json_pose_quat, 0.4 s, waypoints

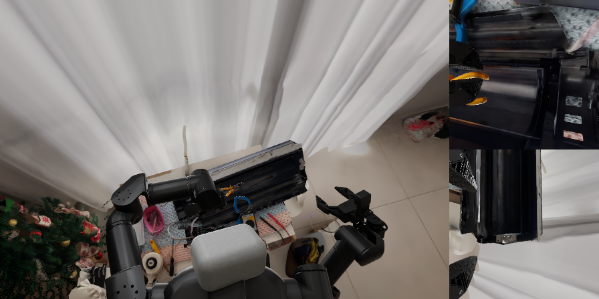R 370 -436 213, 74 34 -58, 38 -92 -5, 92. L 380 -1 75, 23 -13 -96, 91 39 17, 10. Camera 74 10 1312, 41 -3 -91, -3 -100 1
{"right": {"position": [0.370, -0.436, 0.213], "rotation": [0.111, -0.875, -0.161, -0.443], "gripper": 0.092}, "left": {"position": [0.380, -0.001, 0.075], "rotation": [0.135, 0.553, 0.822, 0.010], "gripper": 0.010}}

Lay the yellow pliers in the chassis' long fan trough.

{"left": {"position": [0.395, -0.012, 0.056], "rotation": [0.078, 0.550, 0.830, 0.055], "gripper": 0.000}}
